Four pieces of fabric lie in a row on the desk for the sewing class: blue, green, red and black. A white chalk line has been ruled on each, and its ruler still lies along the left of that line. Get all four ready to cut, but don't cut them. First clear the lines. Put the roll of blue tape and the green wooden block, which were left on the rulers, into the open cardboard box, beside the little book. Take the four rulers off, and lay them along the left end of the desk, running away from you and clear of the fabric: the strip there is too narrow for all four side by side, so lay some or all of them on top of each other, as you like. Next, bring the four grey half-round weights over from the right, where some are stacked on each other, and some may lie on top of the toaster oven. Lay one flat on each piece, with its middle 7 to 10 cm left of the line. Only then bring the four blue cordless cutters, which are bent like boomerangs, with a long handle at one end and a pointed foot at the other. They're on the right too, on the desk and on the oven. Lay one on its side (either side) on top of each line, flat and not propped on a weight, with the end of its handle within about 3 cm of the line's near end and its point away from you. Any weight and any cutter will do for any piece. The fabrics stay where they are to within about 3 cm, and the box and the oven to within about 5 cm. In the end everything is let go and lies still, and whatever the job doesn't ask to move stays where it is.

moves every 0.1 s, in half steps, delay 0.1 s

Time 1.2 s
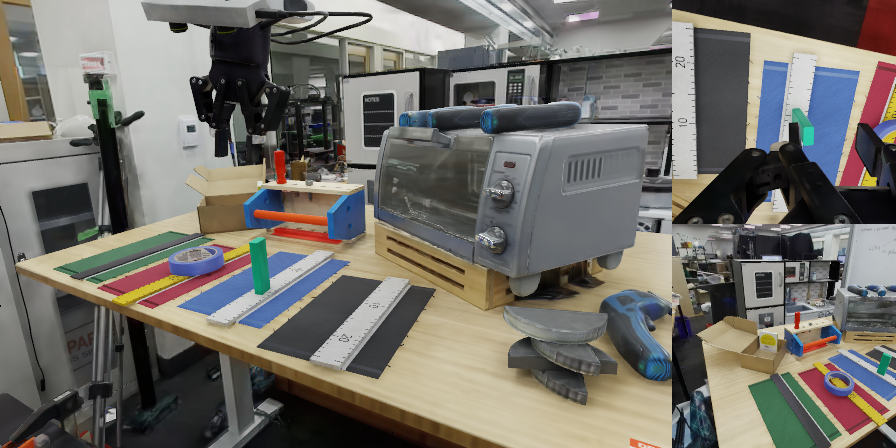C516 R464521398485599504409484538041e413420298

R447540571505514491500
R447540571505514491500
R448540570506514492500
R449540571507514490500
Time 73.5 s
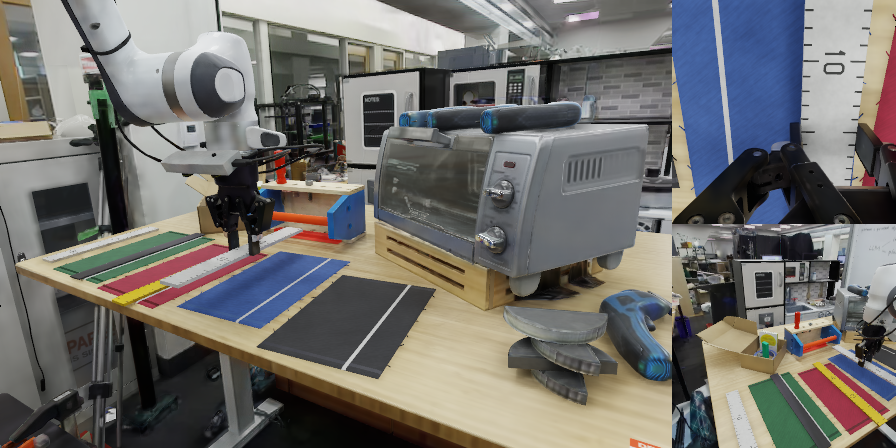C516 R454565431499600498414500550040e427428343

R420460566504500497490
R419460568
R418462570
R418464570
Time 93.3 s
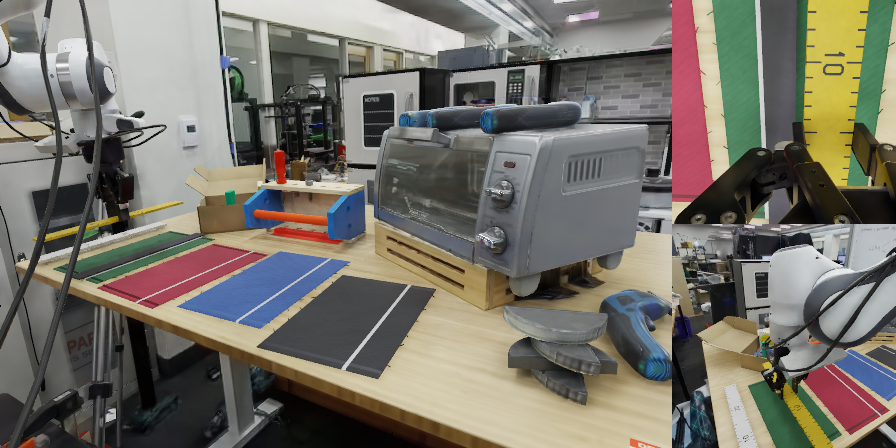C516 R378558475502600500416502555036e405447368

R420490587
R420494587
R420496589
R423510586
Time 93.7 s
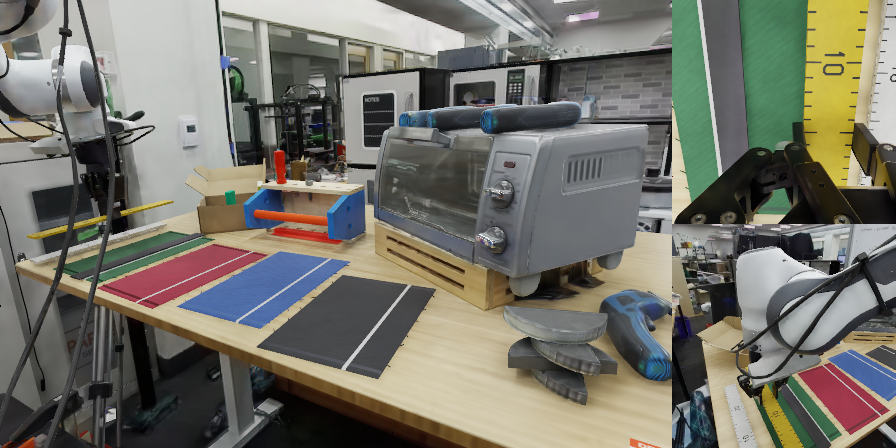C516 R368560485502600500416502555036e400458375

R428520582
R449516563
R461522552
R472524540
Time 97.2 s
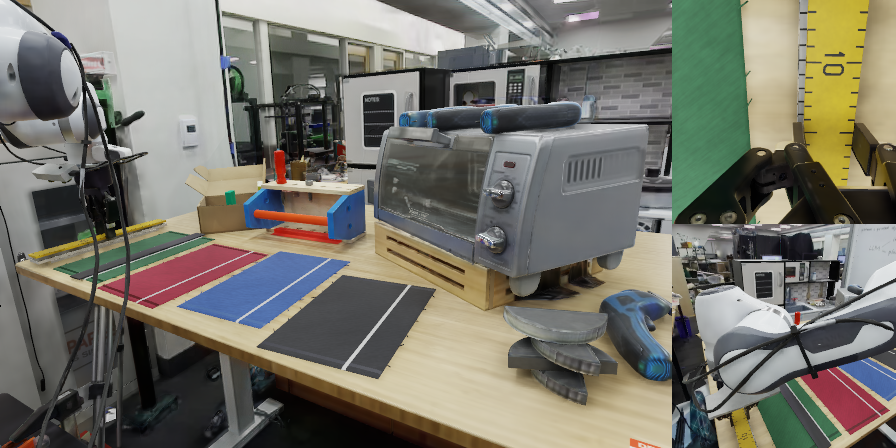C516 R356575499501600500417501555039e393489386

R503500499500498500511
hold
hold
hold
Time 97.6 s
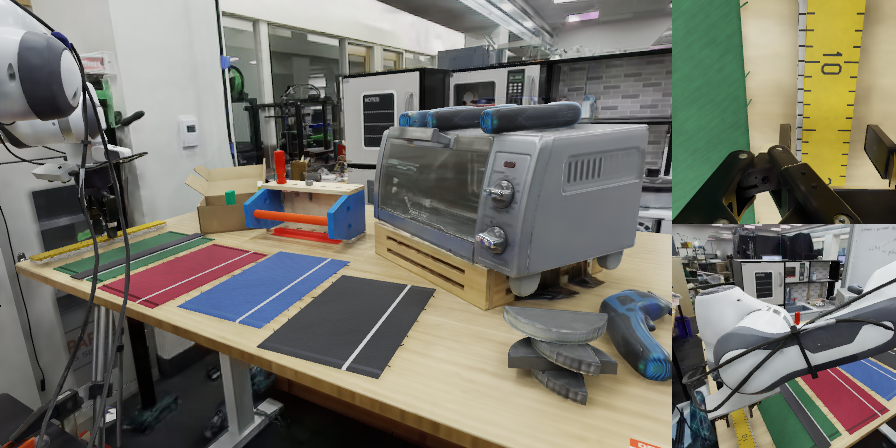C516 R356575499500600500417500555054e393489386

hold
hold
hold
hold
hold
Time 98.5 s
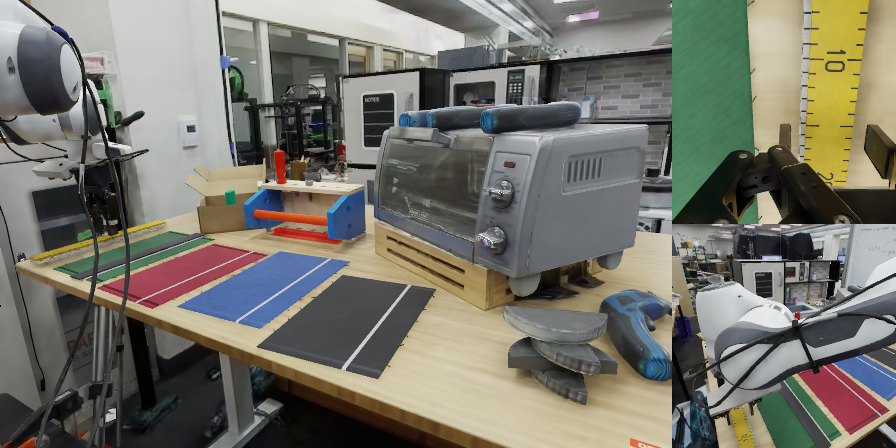C516 R357572498500600500416501555054e394486385

R569464446
R577482434
R579498426
R577504423
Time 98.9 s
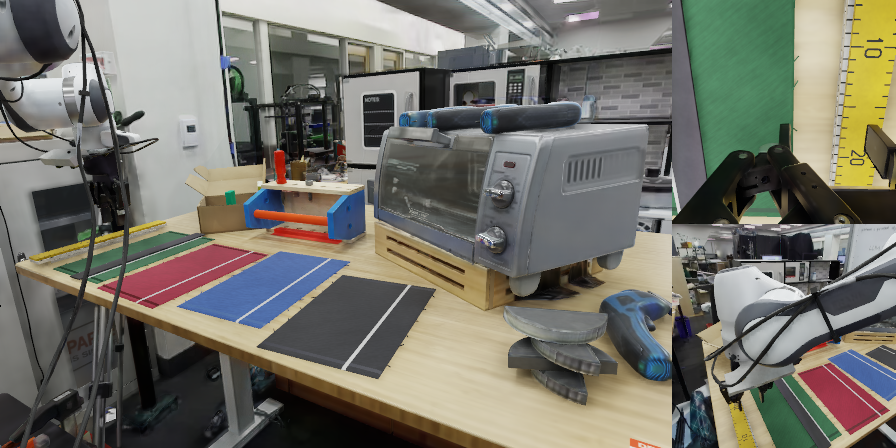C516 R366567494501600500416501555054e398471382

R574508424499498502500
R572508427
R568506434
R561504444
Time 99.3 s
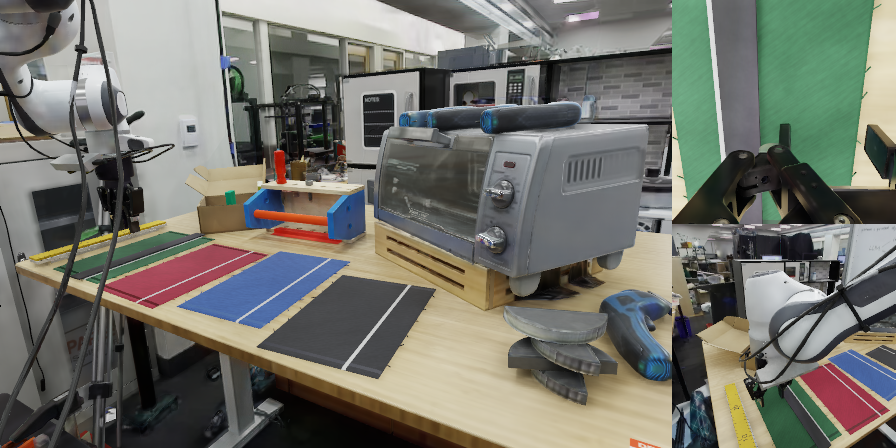C516 R377569484501600498416502553054e404459377

R551502454
R533496472
R526496480
R523496487505502503500
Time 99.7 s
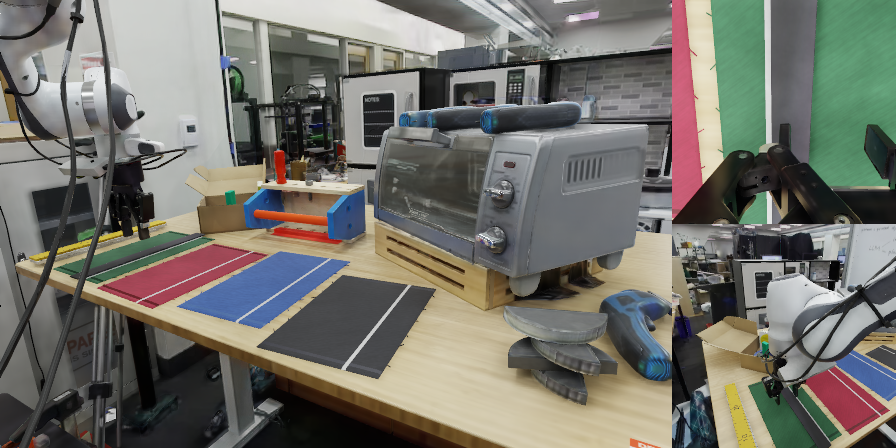C516 R385571477501600497415502553054e407453374

R523496491505502503500
R522496493505502503500
R522496498
R521494500
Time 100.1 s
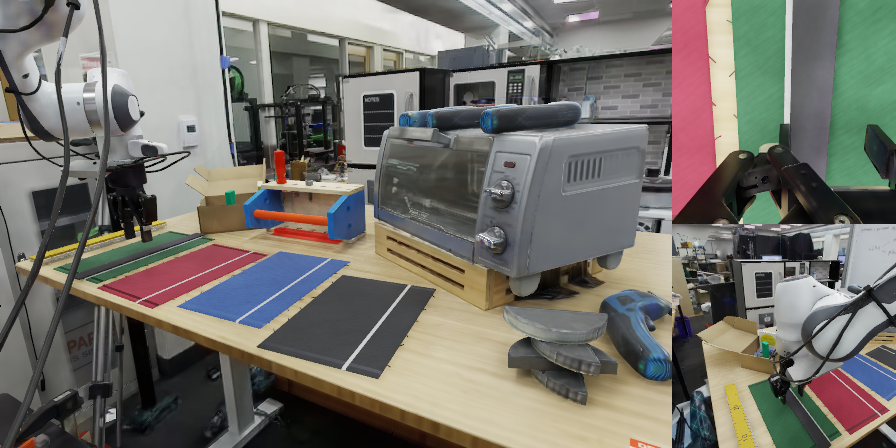C516 R387571474501600498415502553054e408451372

R518494500
R518494500
R513494505
R509494509
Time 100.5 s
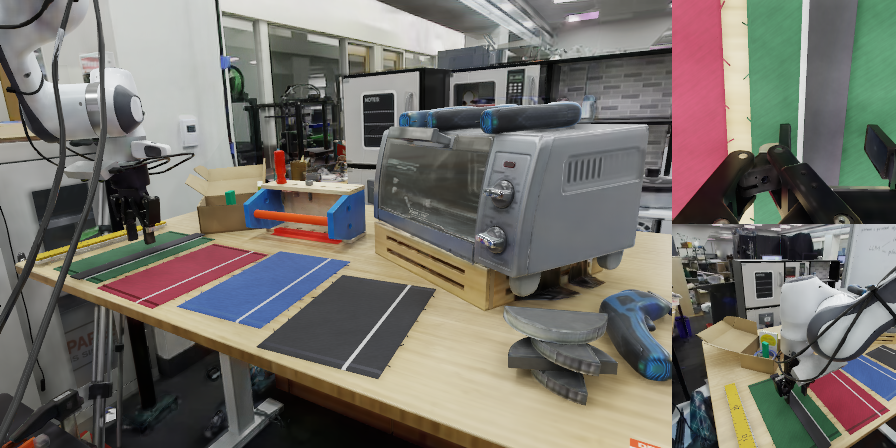C516 R390572472501600498415502553054e409449371

R507492513
R506492514
R505492516
R505492516
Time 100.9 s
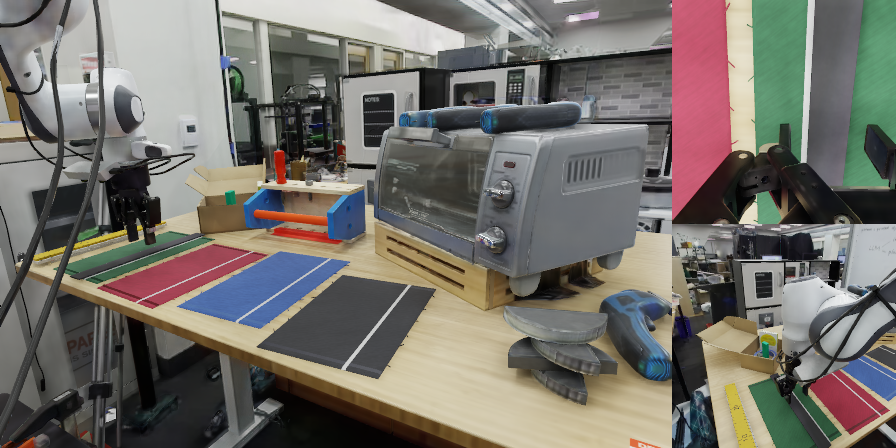C516 R390572472500600498415502553054e409448370

R505494512
R504496509
R502498505
hold
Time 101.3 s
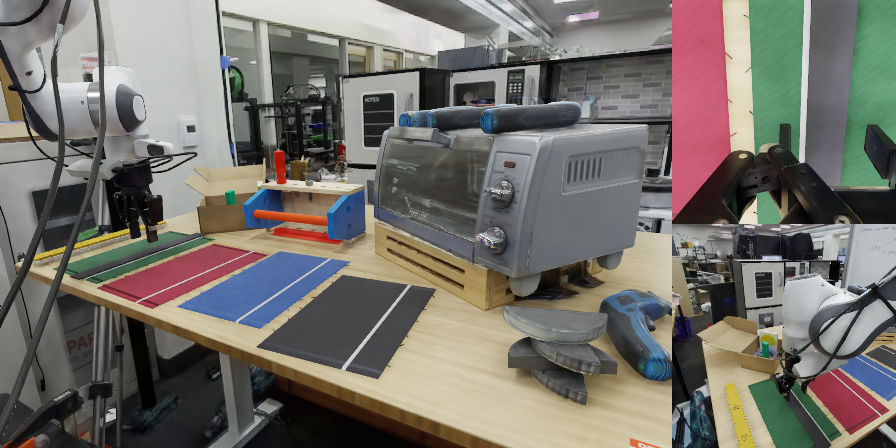C516 R391571473500600500416500554054e410448370

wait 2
R496514503
R495524504
R495532504
R496536507
R496538507
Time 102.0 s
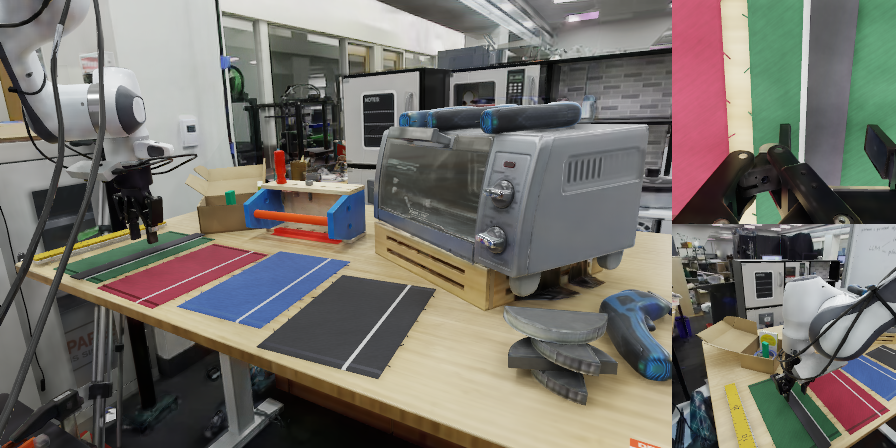C516 R391572473500600500416500554054e409449371

R498536508
R498534508
R498528508
R498524508
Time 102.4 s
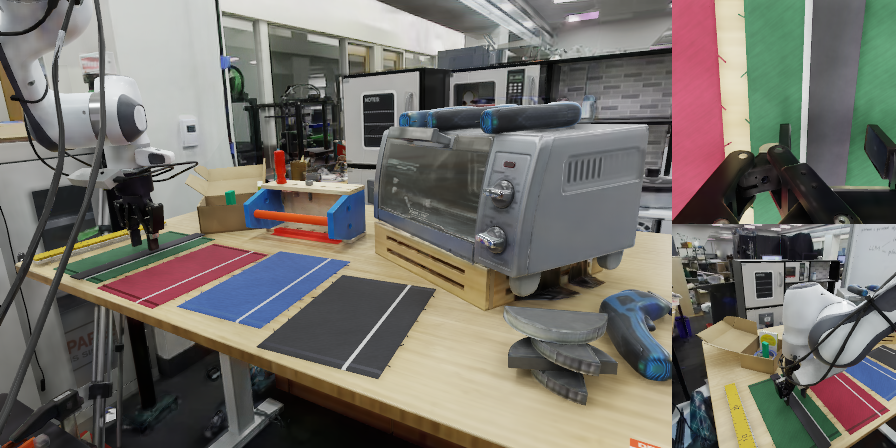C516 R391576473500600500416500554054e409450372

R498524508
R498520508
R498518508
R498516508
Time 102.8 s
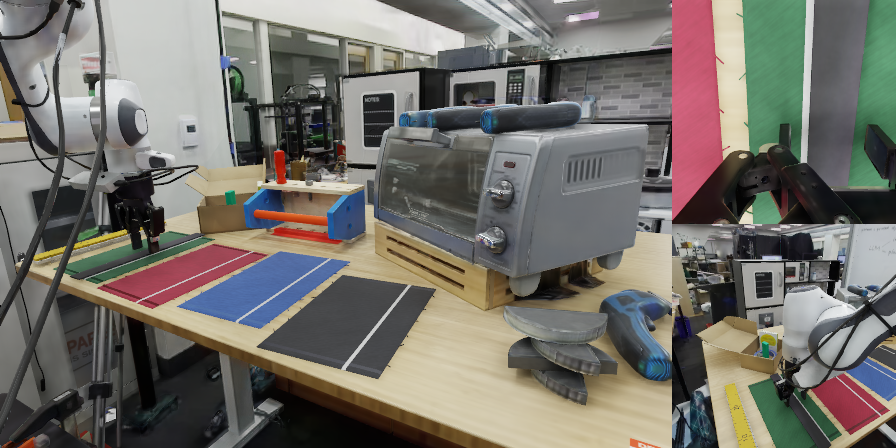C516 R391577473499600500416500554054e409451372

R498514508
R498512508
R498508508
R500502509
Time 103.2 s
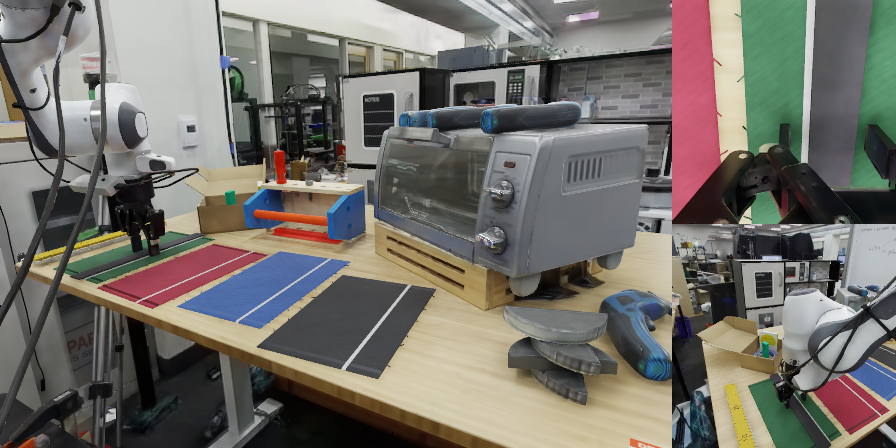C516 R391579473500600500416500554054e409452373

R500500509
R500500504
hold
hold
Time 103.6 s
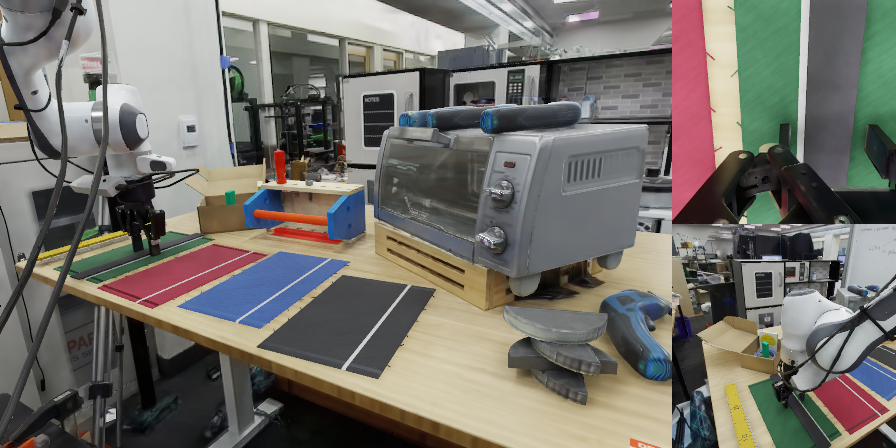C516 R391579474500600500416499554054e409452374

hold
hold
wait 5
R502500496498502499460
R502500496498502499460
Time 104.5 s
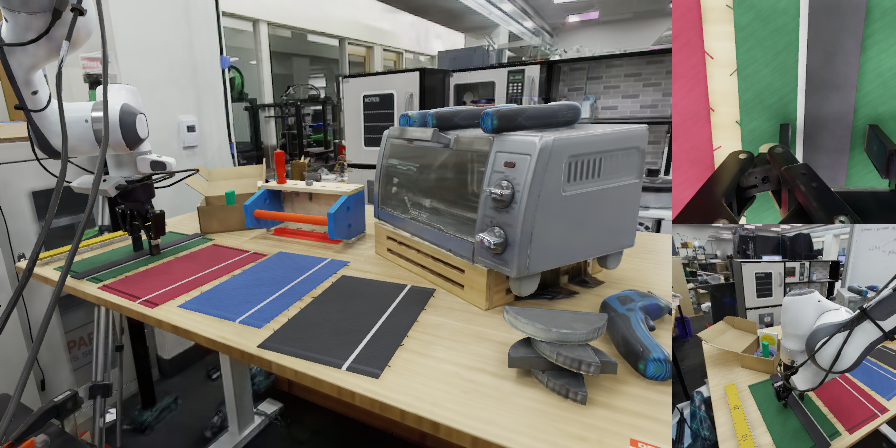C516 R390579474500600500416499554054e409453374

R502500496498502499460
R504504493498502499460
R505506494498502499467
R505506494498502499467
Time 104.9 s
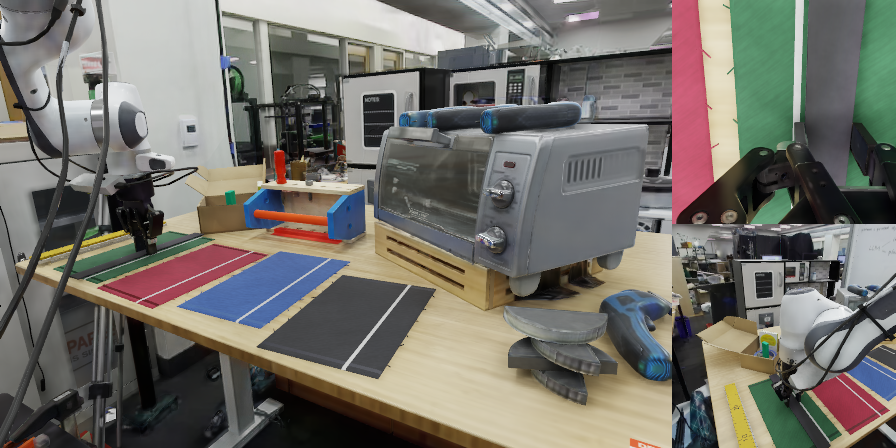C516 R390578475500600500416499554033e409453374

R505506494498502499467
R504506493
R504506493
R504506493
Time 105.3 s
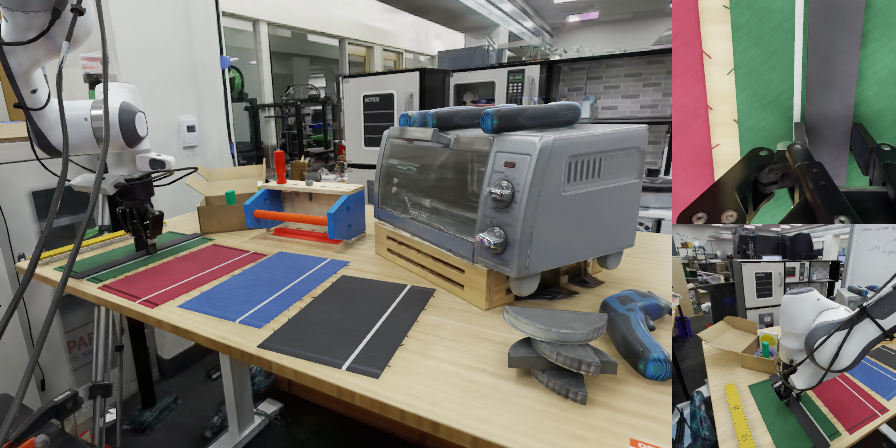C516 R390578475500600500416500554033e409453374

R504506493
R504506493
R504506493
R504506493
R504506493
R504506493
R504506493
R504506493
R504506493
R504506493
R504506493
R504506493
R504506493
R504506493
R502490488
R500474479
R486450479
R471426482
R449416503
R432414521
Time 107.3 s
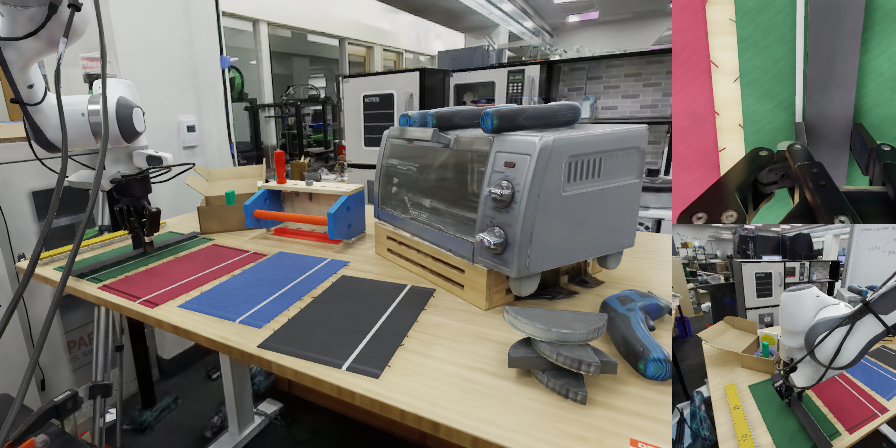C516 R389575473500600498416501555033e408451373

R424426541
R420440558
R421456569
R422470581
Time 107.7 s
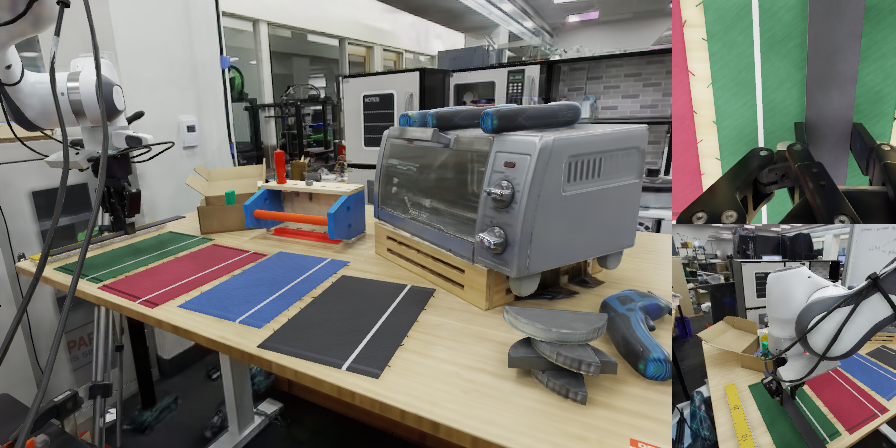C516 R379565476501600498416502555033e404451372

R420480587
R420486592504500502490
R419494593
R422498592
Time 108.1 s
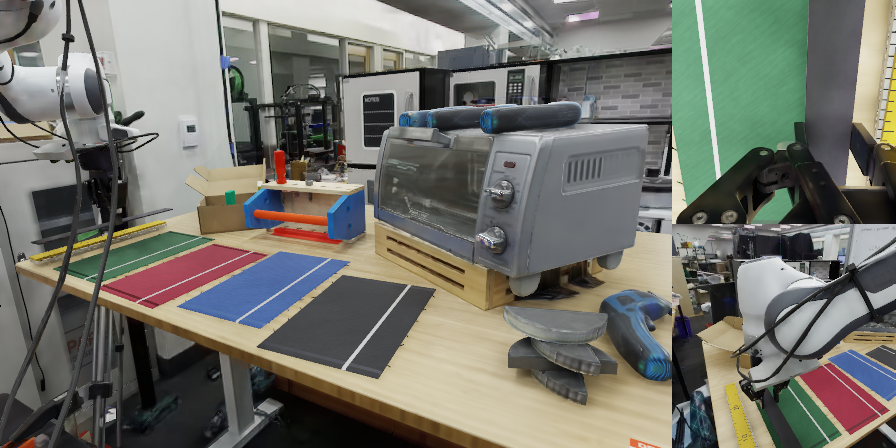C516 R368563484501600498417502555033e400459376

R442498576
R453510568506500501490
R463518562506500501490
R468520558506500501490
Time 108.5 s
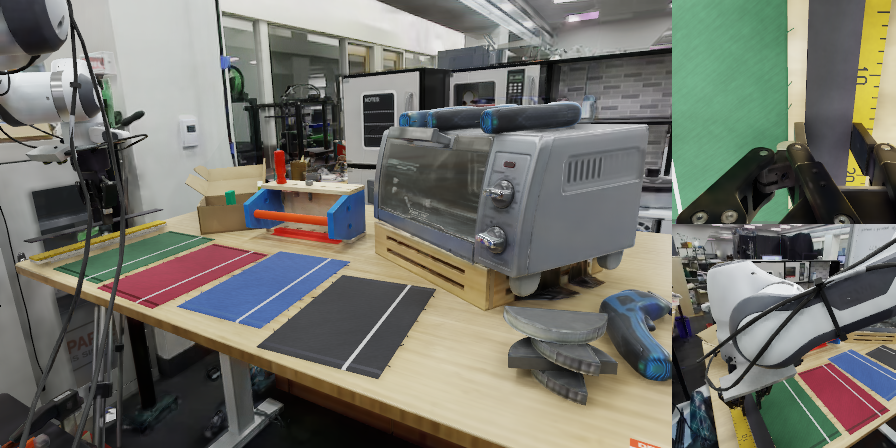C516 R360565492501600497417502555033e395472382

R474514550506500501490
R483514541506500501490
R490510533506500501490
R494506529506500501490
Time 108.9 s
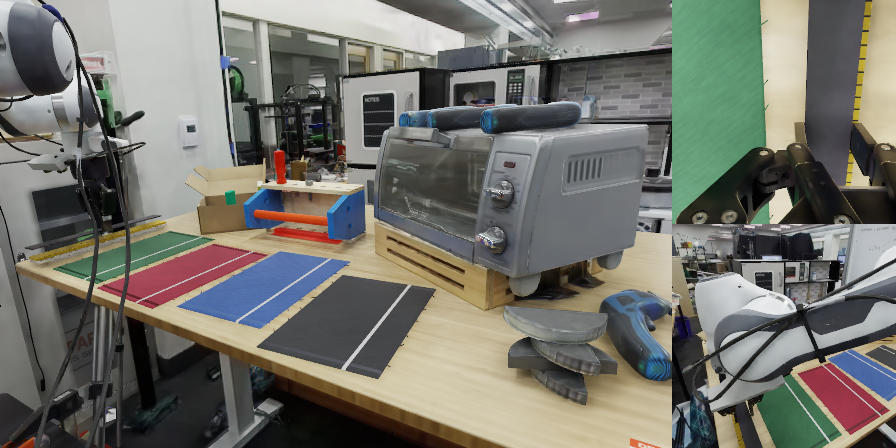C516 R356570495501600497417503556033e393483385

R497504523506500501490
R496498520506500501490
R496496520506500501490
R496496520506498501490
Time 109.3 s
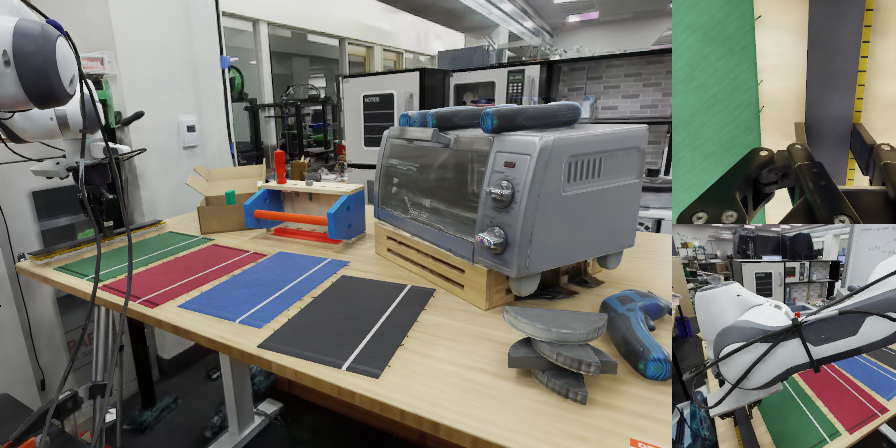C516 R356573496501600497417503556033e392486385

R496496520508498502490
R496496520508498502490
R496494520508498502490
R496494520507498504490
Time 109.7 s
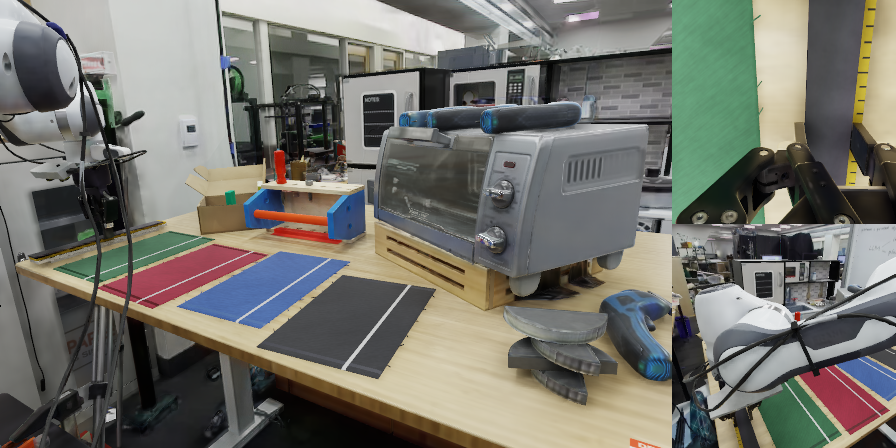C516 R356574496501600497417503556033e392487385

R496494520507498504490
R496492520507498504490
R496492520507498504490
R496492520507498504490
R496492520507498504490
R499494515
R499494511
R502496505
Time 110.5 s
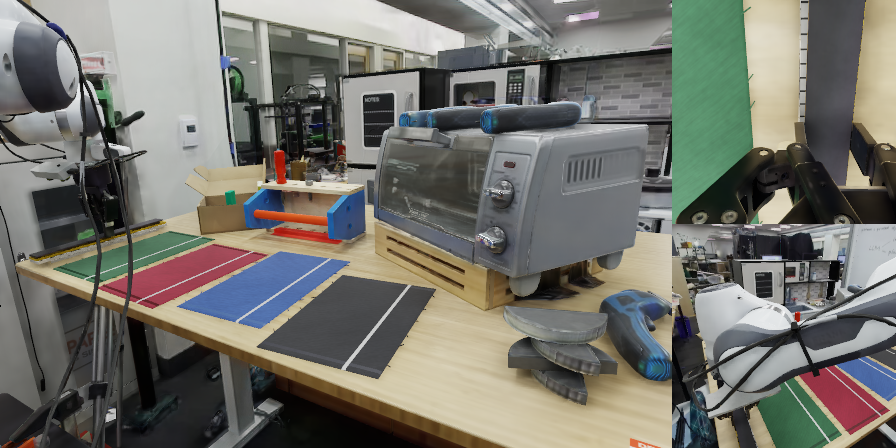C516 R356574498500600500417501556033e392487385

hold
hold
hold
hold
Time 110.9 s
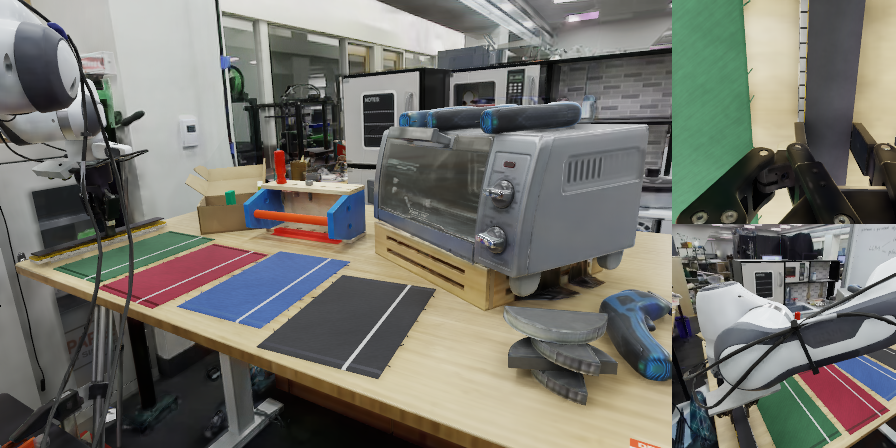C516 R356573499500600500417500556033e393487386

R496502498
R496502498
R496502498
R496500498
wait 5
R500500500500502500518
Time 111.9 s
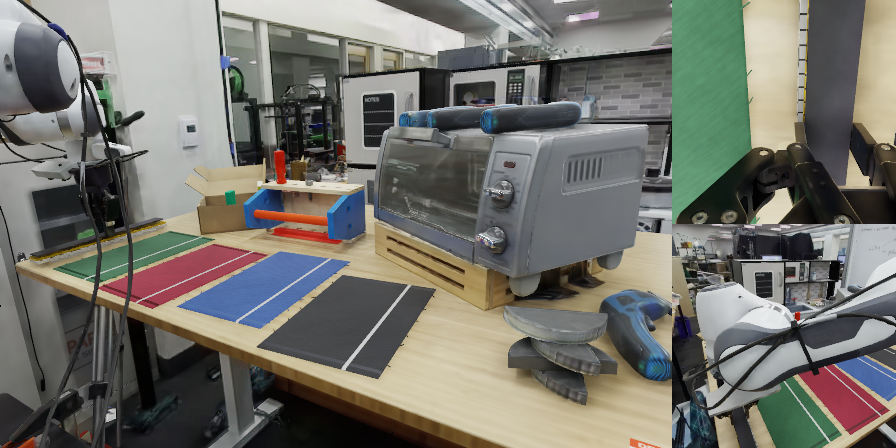C516 R356573499500600500417500555033e393487386

R500500500498502499518
R500500500498502499518
R501500498498502499511
R500502496
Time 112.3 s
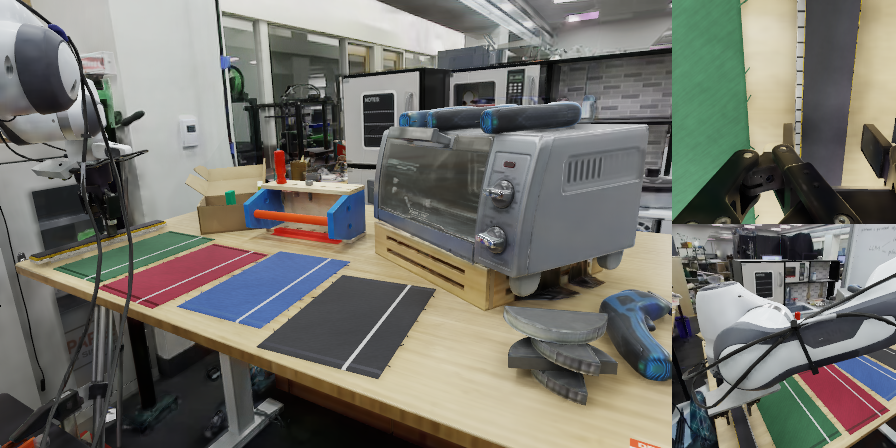C516 R356573499500600501417499555050e393488386

R501502494
R501500494
R500498496
hold
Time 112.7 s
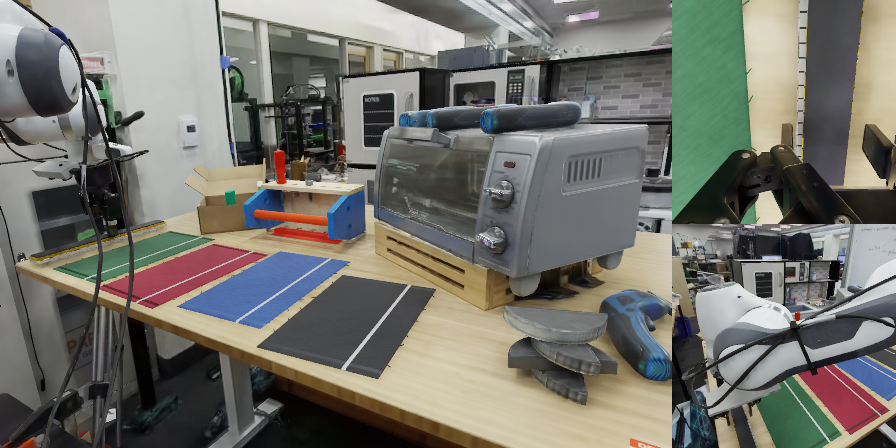C516 R356573499500600500417500555051e393488386

hold
hold
hold
R502472496
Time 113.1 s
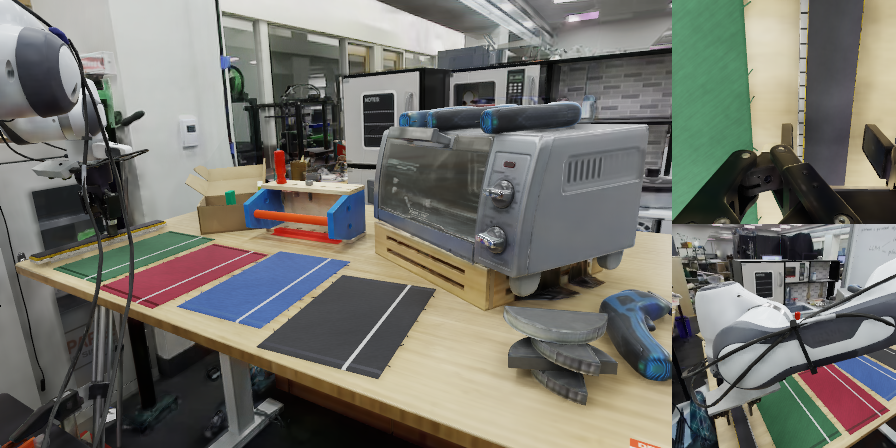C516 R356573499500600499417500556051e393488386

R506444492500502500500
R526430475500504500512
R545424458500508500512
R567438438498510499517
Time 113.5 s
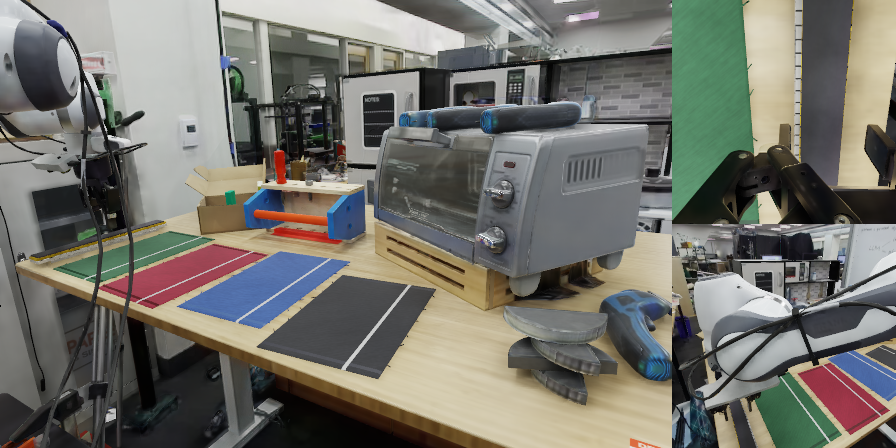C516 R357568499500600501418500557058e393485385

R581452423498510499508
R589470411497510501508
R593480404497512501500
R595486401498512499500
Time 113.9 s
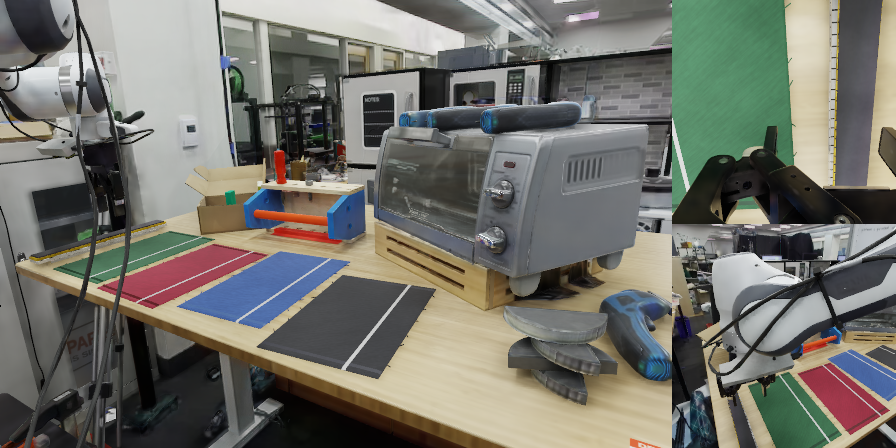C516 R365561494500600500420500560071e398469381

R594488398500512500500
R591490399502512501500
R590490401502514501500
R590490401502514501500
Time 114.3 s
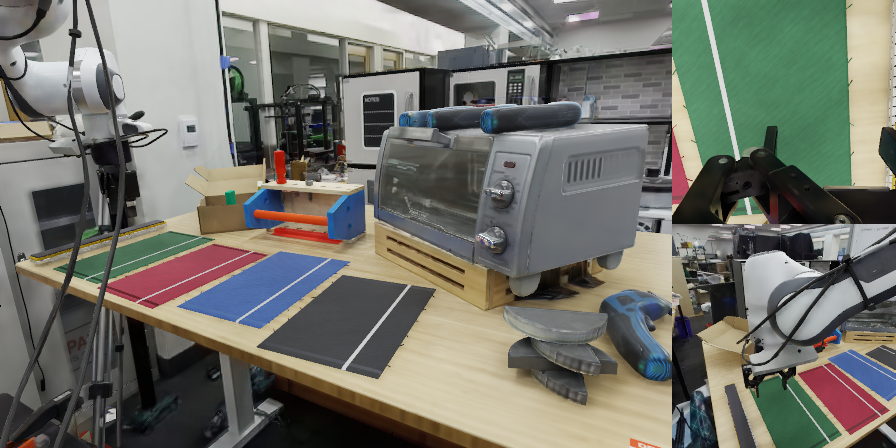C516 R377561484500600498424501565071e403456375

R590490402502514501500
R589490404504514502500
R586488405504514502500
R586488405504514502500
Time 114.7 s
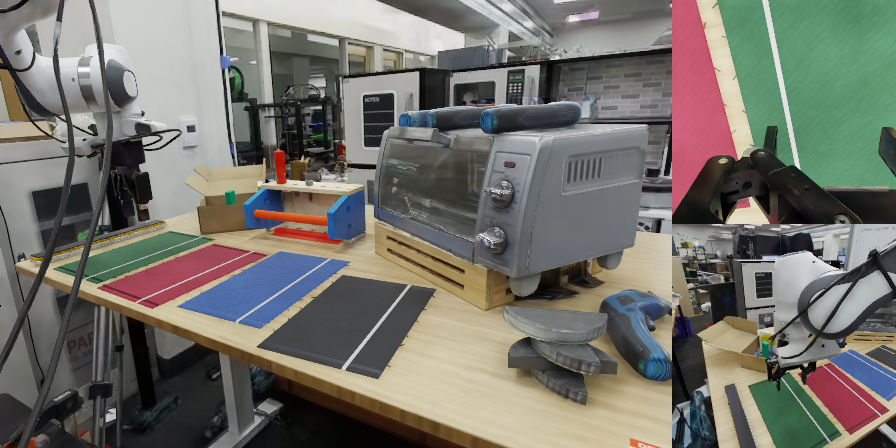C516 R389560475501600497428502570071e407446368

R585488407504514502500
R584488409505514503500
R584490409505514503500
R584490409506514501500
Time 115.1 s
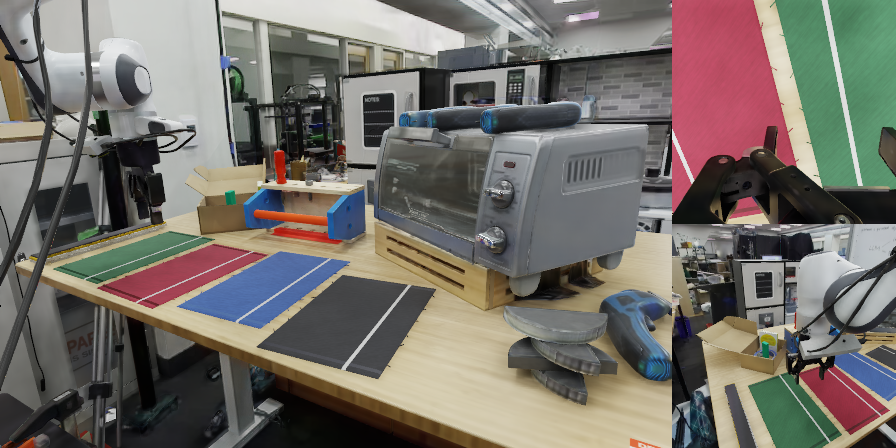C516 R401560465500600497434503575072e411439361

R584490409506514501500
R581490409505514503500
R580488411505514503500
R580488411505514503500
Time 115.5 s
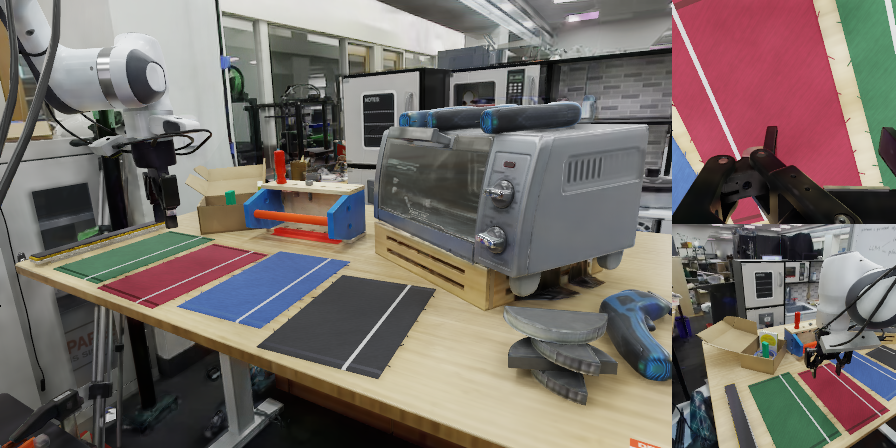C516 R413560456501600496440503580072e414434355

R580488413508514502500
R580490413508514502500
R578490412507512504500
R578490412505512503500
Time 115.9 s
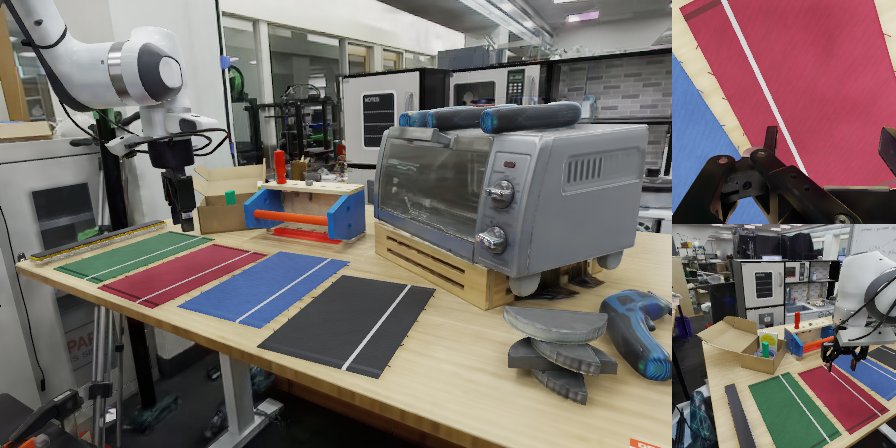C516 R425559446501600497447503585072e417430348

R577490414505512503500
R576492416508512502500
R574492415508512502500
R574492415508512502500
